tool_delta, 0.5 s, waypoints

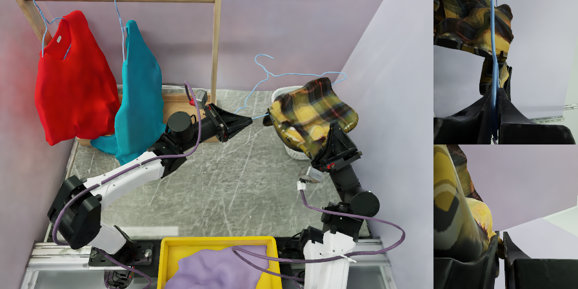R 316 549 402, -43 -42 80, 19 -91 -38, 8. L 103 590 453, 86 -12 49, -11 -99 -5, 4. Camera 974, 3 85 53, 100 -4 0

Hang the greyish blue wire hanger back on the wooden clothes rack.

R491491500502497501492 L500500500500500500496
